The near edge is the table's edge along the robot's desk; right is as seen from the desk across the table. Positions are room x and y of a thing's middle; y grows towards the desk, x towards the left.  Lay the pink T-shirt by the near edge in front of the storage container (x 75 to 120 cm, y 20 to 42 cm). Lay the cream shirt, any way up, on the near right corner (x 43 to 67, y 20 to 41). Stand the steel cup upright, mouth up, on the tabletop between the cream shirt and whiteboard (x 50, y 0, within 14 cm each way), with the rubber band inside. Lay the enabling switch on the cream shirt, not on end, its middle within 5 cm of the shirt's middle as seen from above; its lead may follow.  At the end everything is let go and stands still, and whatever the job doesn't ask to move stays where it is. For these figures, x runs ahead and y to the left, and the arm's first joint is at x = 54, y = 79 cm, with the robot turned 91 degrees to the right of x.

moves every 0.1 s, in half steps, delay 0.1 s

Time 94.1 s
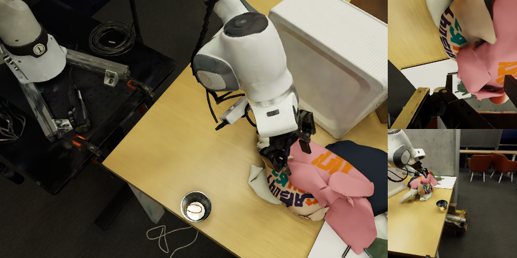C560 R559645316544584468573487567068e441551397

R549550473
R540536480
R531524487
R523512492
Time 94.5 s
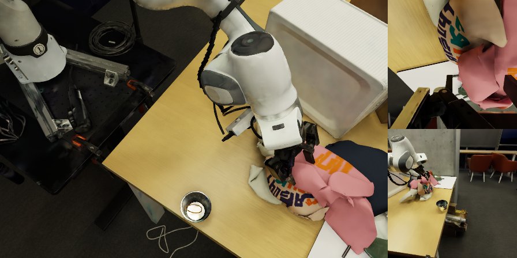C560 R563651313545583467573487567068e444558394

R520504496
R516502498504500500460
R514504499504500500460
R512506499504500500460
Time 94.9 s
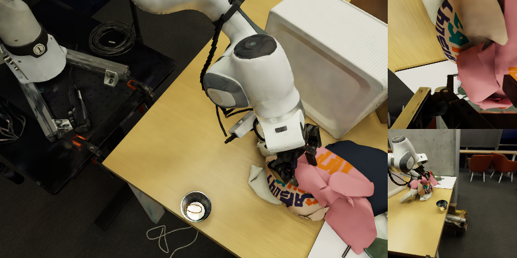C560 R564651312545583467573487567061e445561394

R508506499502502500460
R504506500502502500460
R502506502502500500460
R500506504500500500460
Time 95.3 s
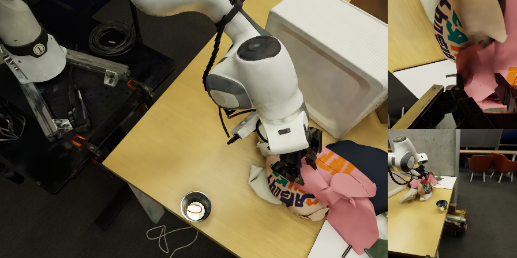C560 R565651311545583468573486567044e445562393

R498504504500500500460
R498504504
R498504504
R498502504
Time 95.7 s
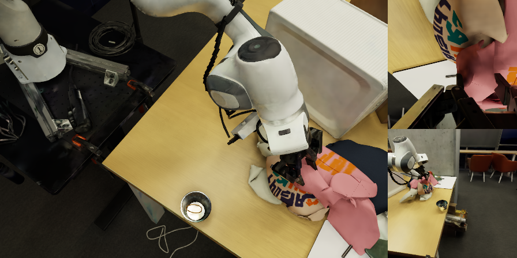C560 R565652311545583468574485566044e445562393

R498502504
R498502502
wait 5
R498484500
R500466498
R502444496
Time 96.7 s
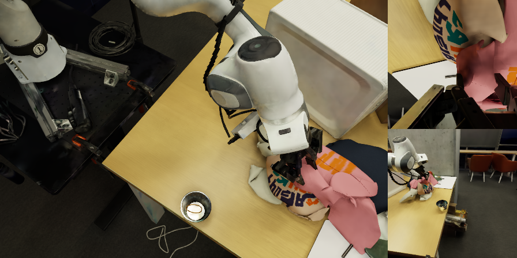C560 R566652312545583468573486566044e445562393

R503422494
R507396491
R509380487502500502464
R510368481502502502472
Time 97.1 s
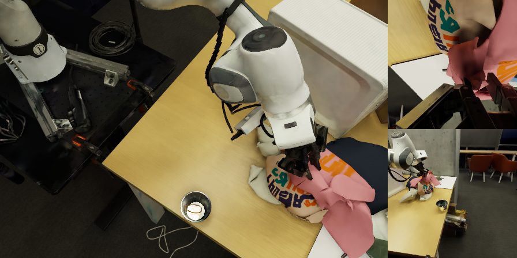C560 R567645312546583468573486567025e445560394

R509366475502502502477
R509366473500502502486
R509370471500504502495
R503404474
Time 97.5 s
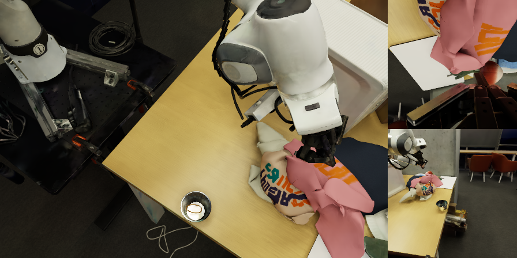C560 R570628310546583469572485568000e443557394

R498436476
R492464477
R490476479
R490478479
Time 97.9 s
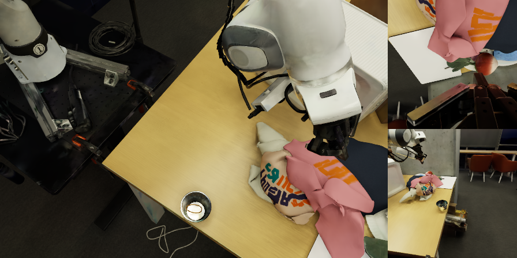C560 R571621310546583470572485568000e443556393

R490478479
R492480481
R495484486
R497490494
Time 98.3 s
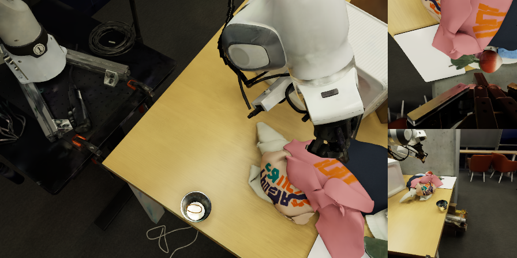C560 R570619307545583468574486566000e442556392

R500496502
R501500506
R501502508
R501502506
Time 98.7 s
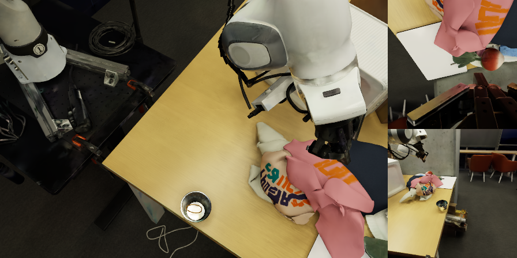C560 R570618307544583467574486566000e442556392

R498502504
hold
hold
hold
R482528516500510500540
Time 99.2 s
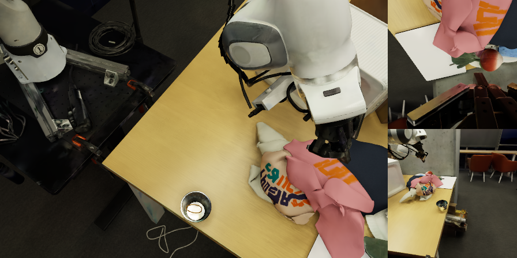C560 R570618307545584468574486566000e442556392

R465554534500520500540
R453576547500528498540
R443586556498532498540
R436586559498534498540
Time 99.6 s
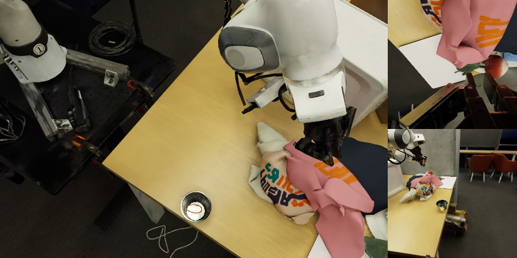C560 R568626312542584466579485559023e443554396

R429580554496536498540
R443548534496526498531
R459518514496518498523
R474492497496510496514
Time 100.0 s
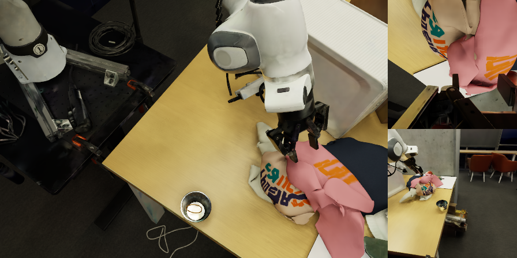C560 R561640321535585460587486547058e444552406

R482480486496506496506
R486478485496502496500
R491482489
R493488493
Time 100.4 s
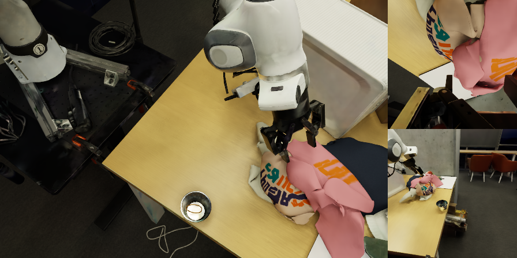C560 R559640320535584459588485545068e444551408

R498494498
hold
hold
hold
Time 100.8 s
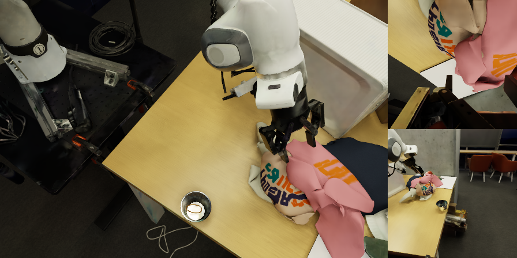C560 R558638320535584458588485545068e444550408

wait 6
R513526487500502500500
R523552473500504500500
R531568465
R538576460
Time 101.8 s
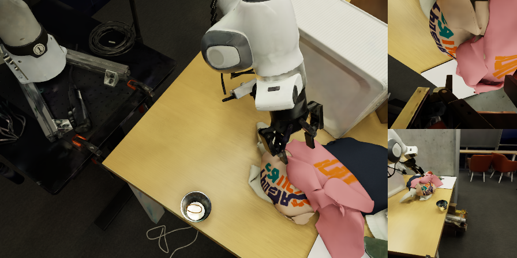C560 R558641319535584457588486544068e444551408

R544576461
R547570465
R542550476
R535532486
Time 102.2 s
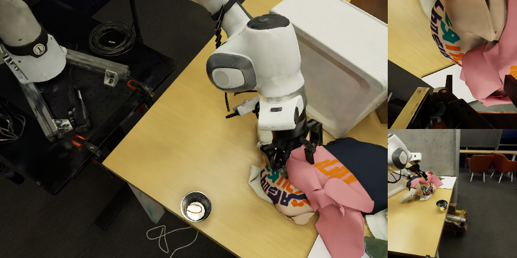C560 R560650313533583456589488544068e448560404

R530518495
R522510502506502497500
R518508502506502497460
R514506503506502497460
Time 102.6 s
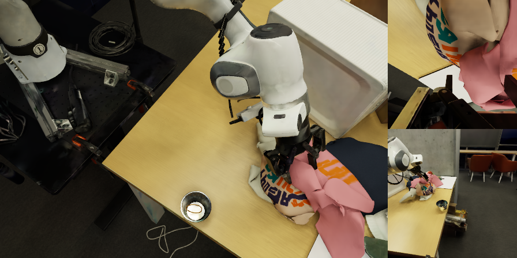C560 R563652312534583456589487544067e449564402

R512504503504502498460
R506502501502500500460
R502502502500500500460
R500502502500500500460
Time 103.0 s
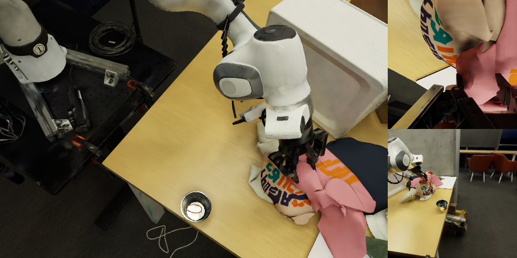C560 R564653312535583457589485543044e449566401

R498504504500500500460
R498504504500500500460
R498506504
R494508503500500502464
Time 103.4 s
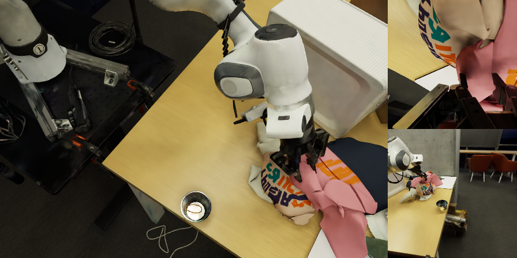C560 R565652312535583457589485543034e449566401

R494508501500500502468
R494508501500500502468
R494506501500500502468
R494506501
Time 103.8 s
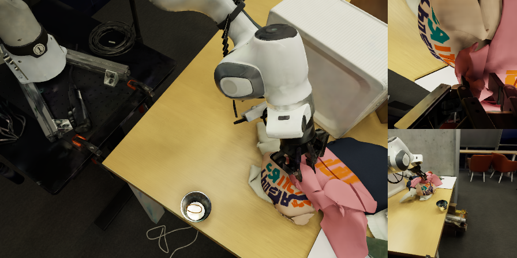C560 R565652312535583457589485543032e449566401

R494506501
R494506501
R494506501
R494506501
R494506501
R494506501
R494506501
R494506501
R494506501
R494506501
R494506501
R494506501
R494506501
R494506501
R494506501
R494506501
R494506501
R494506501
R494506501
R494506501
R494506501
R494506501
R494490501
R496476498
R496458498
R496442498
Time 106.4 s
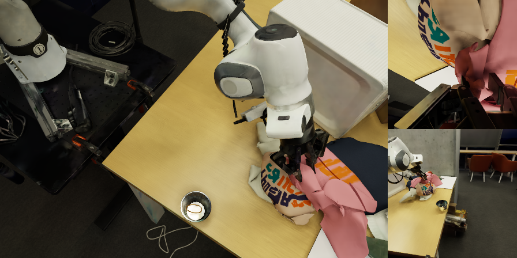C560 R565652312535583457589485543032e449566401

R498420496
R501398494
R505376491
R507364491
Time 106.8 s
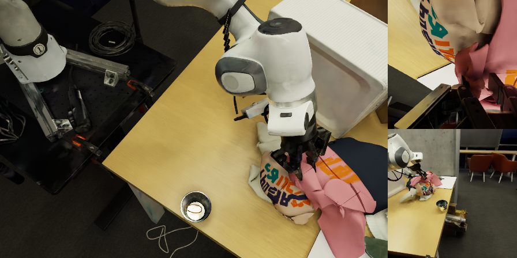C560 R564648312533584458590486542032e448564401

R507358491
R507358489
R507360487
R507362487494496501490
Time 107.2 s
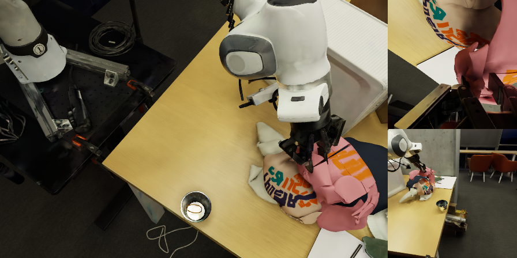C560 R565634311534585459590485541032e446559401

R505392487494496501490
R503418490494498501490
R501444490494498501490
R499456488494498501490
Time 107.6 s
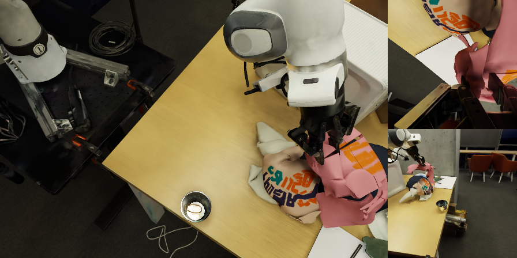C560 R566624311534585459590484542032e445556401

R499458488492498499490
R501456488492498499490
R501460490494498499490
R501468494
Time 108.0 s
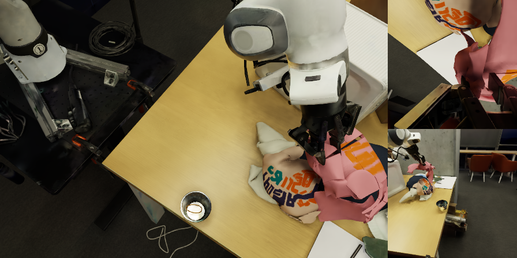C560 R566622310534584458589486543032e445555401

R500480498
R498494500
R498504500
R498508500
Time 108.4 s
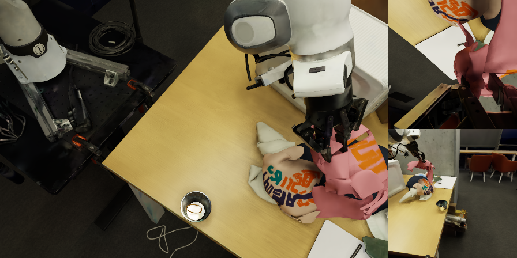C560 R566618310535583456589485543032e444554401

R498508500
R498508500
R498508500
R500506500
R500504502
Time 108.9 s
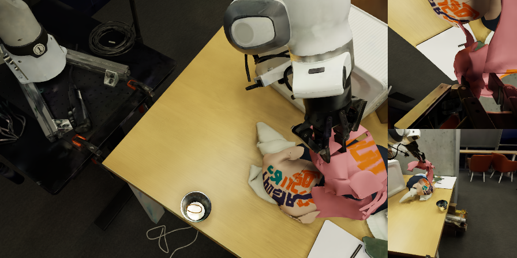C560 R566618309534583457589486543032e444554401

hold
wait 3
R504454504500488498490
R507406507498478498490
R505368514496466496490
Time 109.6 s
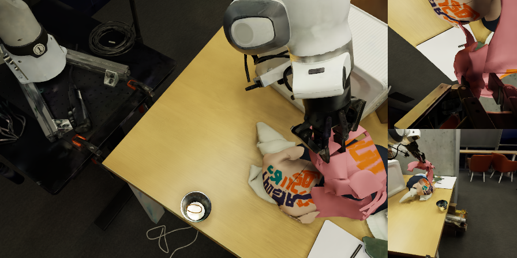C560 R566617310535583457588486545032e443553401

R502346518498462496490
R487364533498456498490
R475394547500454498490
R457442569500450498490
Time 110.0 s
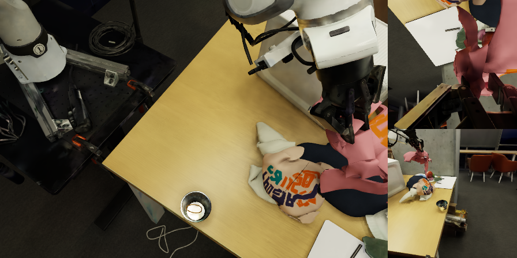C560 R567597311544581461578487561032e438544400

R443476586500448498490
R434500597498446496490
R424510604498444496490
R417510607497444494490
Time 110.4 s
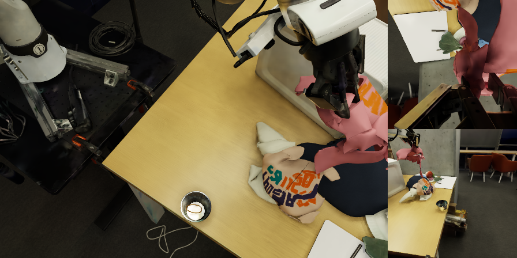C560 R562593321552581471560490579032e429533402

R412508604497444494490
R408504600497446492490
R408502598495448492490
R407502594493448493490
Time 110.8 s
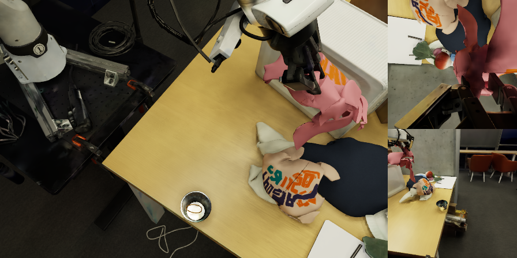C560 R554596336559580487534490593032e417522403

R409504592493448493490
R411504588493450493490
R412506585493450493490
R413506587493450495490
